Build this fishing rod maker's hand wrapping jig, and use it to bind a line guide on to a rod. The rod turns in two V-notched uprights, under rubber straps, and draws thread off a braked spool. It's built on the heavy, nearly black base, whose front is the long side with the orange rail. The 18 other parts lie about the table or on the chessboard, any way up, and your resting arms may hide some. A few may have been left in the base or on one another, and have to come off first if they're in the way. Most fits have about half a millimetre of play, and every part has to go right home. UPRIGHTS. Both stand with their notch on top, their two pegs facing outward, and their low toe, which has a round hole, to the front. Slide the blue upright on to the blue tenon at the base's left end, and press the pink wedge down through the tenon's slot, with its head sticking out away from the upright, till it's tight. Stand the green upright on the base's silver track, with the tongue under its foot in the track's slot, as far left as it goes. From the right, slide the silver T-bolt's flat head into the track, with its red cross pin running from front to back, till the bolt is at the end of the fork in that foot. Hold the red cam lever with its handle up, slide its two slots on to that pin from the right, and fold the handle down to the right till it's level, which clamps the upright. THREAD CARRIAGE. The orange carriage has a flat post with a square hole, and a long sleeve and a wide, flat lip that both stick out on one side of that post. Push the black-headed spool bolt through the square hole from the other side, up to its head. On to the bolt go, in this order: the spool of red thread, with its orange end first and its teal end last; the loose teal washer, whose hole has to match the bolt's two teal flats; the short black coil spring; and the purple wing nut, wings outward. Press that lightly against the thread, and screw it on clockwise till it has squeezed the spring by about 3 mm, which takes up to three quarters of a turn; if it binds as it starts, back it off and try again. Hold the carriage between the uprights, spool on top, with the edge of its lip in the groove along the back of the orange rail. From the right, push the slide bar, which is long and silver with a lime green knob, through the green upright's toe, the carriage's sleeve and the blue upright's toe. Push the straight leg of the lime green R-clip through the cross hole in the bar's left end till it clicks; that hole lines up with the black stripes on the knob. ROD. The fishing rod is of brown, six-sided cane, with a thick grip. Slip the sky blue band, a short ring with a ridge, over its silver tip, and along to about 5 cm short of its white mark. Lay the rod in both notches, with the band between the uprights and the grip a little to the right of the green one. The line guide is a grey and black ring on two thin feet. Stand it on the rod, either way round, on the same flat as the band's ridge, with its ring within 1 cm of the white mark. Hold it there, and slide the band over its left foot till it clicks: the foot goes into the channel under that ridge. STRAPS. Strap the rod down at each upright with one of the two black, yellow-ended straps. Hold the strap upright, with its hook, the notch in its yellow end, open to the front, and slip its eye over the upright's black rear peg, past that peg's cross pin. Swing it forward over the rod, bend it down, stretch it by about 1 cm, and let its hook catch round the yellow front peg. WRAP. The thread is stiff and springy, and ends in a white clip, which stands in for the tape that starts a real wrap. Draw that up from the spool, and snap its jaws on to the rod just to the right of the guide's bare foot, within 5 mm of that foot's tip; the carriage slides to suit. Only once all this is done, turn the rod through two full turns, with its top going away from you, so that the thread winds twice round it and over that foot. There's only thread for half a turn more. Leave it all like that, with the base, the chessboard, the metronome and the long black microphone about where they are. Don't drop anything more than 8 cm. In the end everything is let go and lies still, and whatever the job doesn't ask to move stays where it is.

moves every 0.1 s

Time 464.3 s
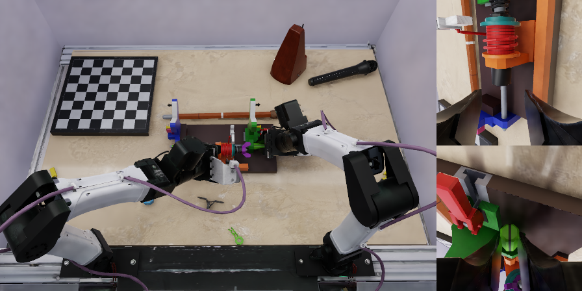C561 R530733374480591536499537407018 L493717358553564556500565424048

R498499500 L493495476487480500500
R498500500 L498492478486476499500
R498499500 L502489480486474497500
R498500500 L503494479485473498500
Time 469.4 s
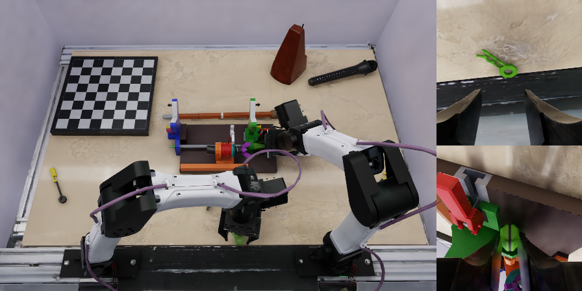C561 R530733374480591536499536407018 L513731306499600499599501484048

R498500500 L508515500503501497500
R498499500 L508511501502500497500
R498499500 L508509502502500497500
R498500500 L507509501502500497500
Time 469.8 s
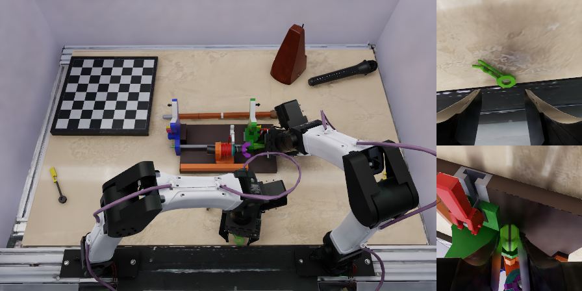C561 R530733374480591536499536407018 L514735306499600499599501484048

R498500500 L506510500502501497500
R498500500 L505511500502501498500
R498499500 L506510500502501498500
R498499500 L506507501502501498500
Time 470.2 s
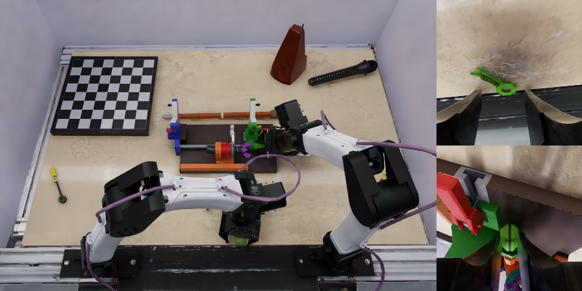C561 R530733374480591536499536407018 L514737306499600499599501484048

R498500500 L505504501502501498500
R498499500 L505502501502501498500
R498499500 L504501500502501498500
R498500500 L504501500502501498500
R498499500 L504501500502501498500
R498500500 L504501501502501498500
R498499500 L503501501
R498499500 L503501501
R498500500 L503501501
R498500500 L503501501
R498500500 L502501501
R498499500 L502501501
